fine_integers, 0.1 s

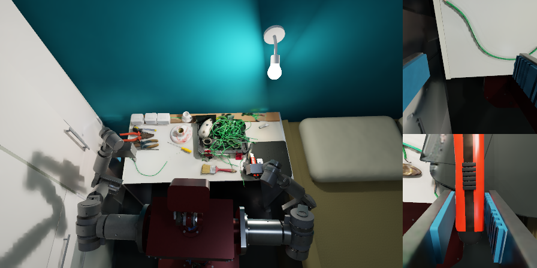R 345 -299 95, 25 8 -97, 8 -99 -6, 24. L 373 381 146, 2 -2 -100, 0 -100 2, 74. Camera -116 -49 1344, 48 3 -88, 4 -100 -2
34510,-29930,9528,-30416,-1166,-3867,2410,37339,38138,14576,31215,-7,316,7400

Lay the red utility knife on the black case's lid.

36320,-35696,10350,-30476,-507,-3916,0,37340,38139,14576,31210,-6,306,7400
